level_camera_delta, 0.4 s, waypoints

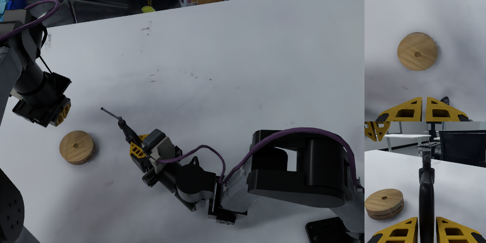R -97 723 305, -72 5 70, 70 0 72, 13. L -254 655 338, 8 100 1, 45 -4 89, 0. Camera 806, 0 90 44, 100 0 0

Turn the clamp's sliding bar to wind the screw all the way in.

R599495528515502451487 L500500500500500500500
